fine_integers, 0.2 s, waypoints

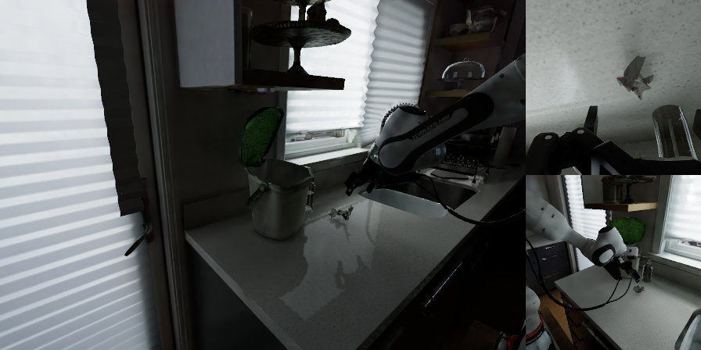R 534 -190 392, 46 -13 -88, 28 96 0, 84. Camera 50 610 720, 76 -58 -29, -60 -80 2
53410,-18954,39246,3736,26253,-898,8400

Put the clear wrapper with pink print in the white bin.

54032,-19140,38307,3728,26256,-935,8394
